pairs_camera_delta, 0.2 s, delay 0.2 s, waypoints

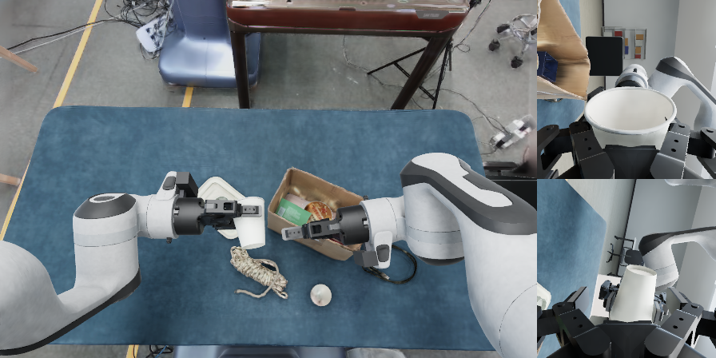R 35 111 612, -99 15 5, -8 -20 -98, 85. L -26 75 617, 100 0 1, 1 -38 -92, 63. Camera 870, 1 -39 -92

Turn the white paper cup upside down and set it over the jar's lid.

R: position x=-9 y=-9 z=-4 rotation rx=-11.1 ry=-3.6 rz=+7.0 grip=+1 | L: position x=-1 y=-1 z=+1 rotation rx=+0.0 ry=-0.2 rz=-0.1 grip=+1
